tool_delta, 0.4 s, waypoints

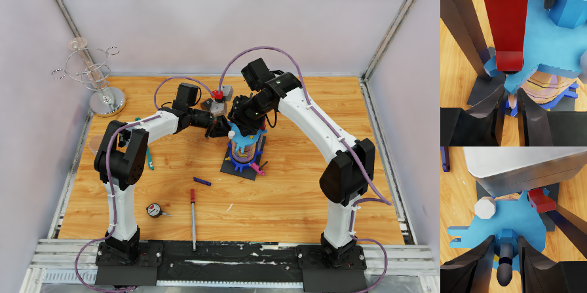R 60 765 508, -49 86 15, 29 0 96, 26. L 21 844 549, 96 28 -5, -6 0 -100, 10. Camera 962, -2 86 50, 100 2 0

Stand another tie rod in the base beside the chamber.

R498500504501498500474 L500500500500500500511
